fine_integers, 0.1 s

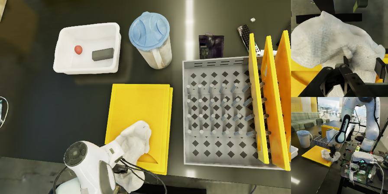R 344 113 101, -22 1 -97, 2 100 0, 46. Camera 453 -195 906, 25 24 -94, 6 -97 -24
34401,11311,10102,-282,-29155,-102,4578

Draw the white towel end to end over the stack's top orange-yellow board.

34738,11712,11356,-195,-29330,-98,747
